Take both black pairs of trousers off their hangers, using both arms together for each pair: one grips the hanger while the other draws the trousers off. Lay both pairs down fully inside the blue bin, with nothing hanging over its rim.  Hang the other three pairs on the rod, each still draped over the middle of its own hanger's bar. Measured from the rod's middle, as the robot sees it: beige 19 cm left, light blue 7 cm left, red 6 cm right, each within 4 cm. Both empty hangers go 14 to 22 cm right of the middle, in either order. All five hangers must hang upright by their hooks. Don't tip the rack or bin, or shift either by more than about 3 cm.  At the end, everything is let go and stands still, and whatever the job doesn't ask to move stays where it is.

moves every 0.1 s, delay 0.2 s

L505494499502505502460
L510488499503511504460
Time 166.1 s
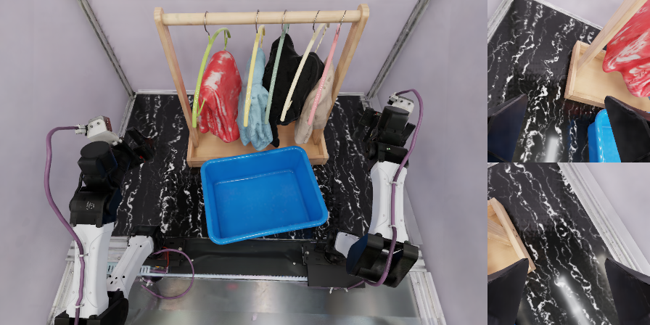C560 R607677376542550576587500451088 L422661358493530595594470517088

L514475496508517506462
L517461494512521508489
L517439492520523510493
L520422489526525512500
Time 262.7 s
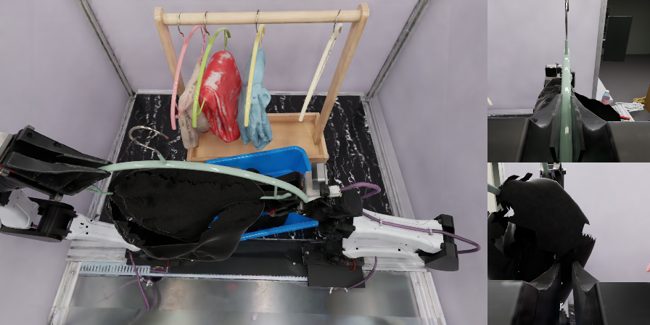C560 R499623306421439506508501600010 L448587298591459494493500400011

R496506507498499497491 L499502500
R495505507498499496491 L498502500
R495504509498499496491 L497503500
R495504509498499496491 L496501499
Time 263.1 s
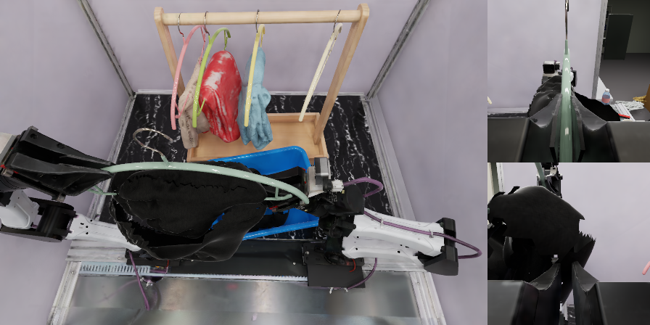C560 R500622308422438507508501600010 L449588298591460494493500400011

R494506509498498495491 L496499499
R493509507497498495492 L495497499500501497490
R492509507497499494491 L494497499500501496490
R492508507497499494491 L493497498500501496490
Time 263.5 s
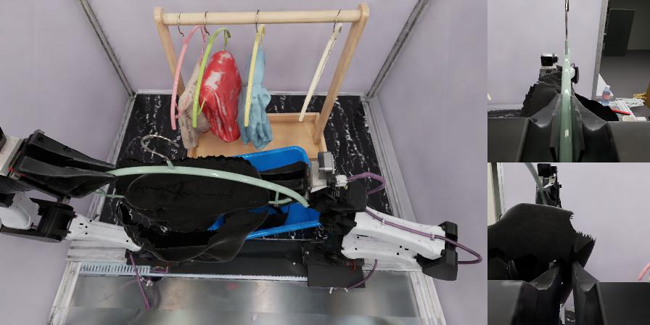C560 R501619310423437505508499600010 L450591298592462494493500400011

R492506508497500494491 L493498498500501496490
R491507510497500493491 L494497498500501495490
R490509511497500493491 L494498497500502495490
R489513511496500492491 L494496496500503495490
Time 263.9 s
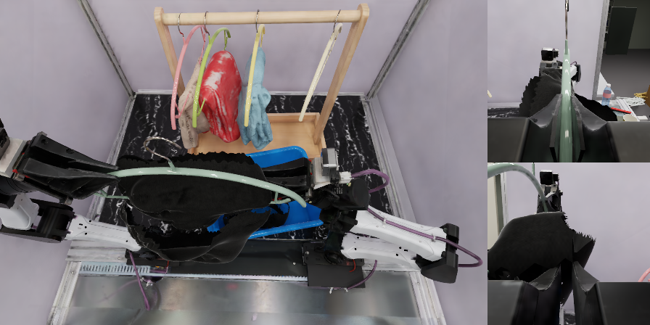C560 R502615310424435503507497600010 L450593298592462495494500400011

R488514512495501492491 L494496495500503496490
R489512513495502492491 L495497495501504496490
R489510514495502493491 L495500494501504496490
R490509515495502493491 L495501494501504496490
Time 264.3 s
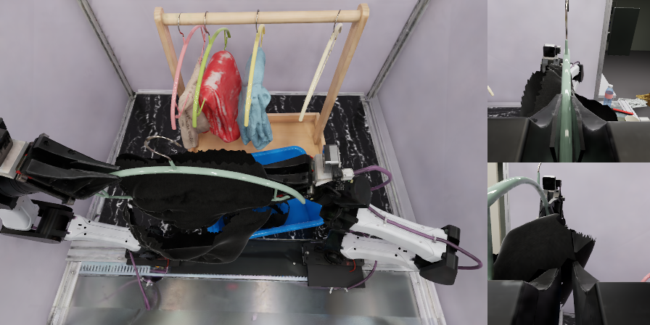C560 R502614310424435502506496600010 L450594299592461496496499400011

R490510517495503493491 L495502493500505497490
R490511516495504493491 L496500492500505497490
R491510517494504493491 L498502492500506498490
R492508518494505494491 L499504491500506499490
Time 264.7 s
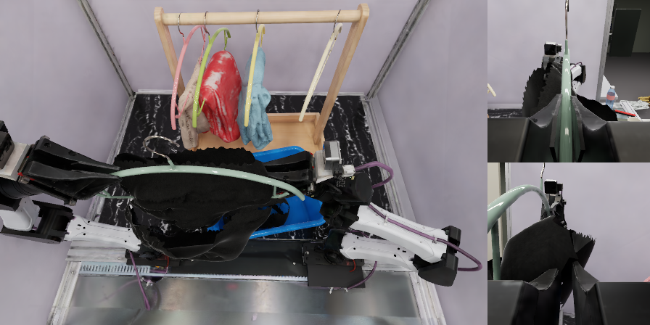C560 R502612310423436500505495600010 L449595300591460497497500400011

R492507520494505494491 L498506491500506499490
R492507522494506494491 L498508490500507499490
R492507523493506494491 L499510490500507500490
R493508522493507495491 L500508490500507501490
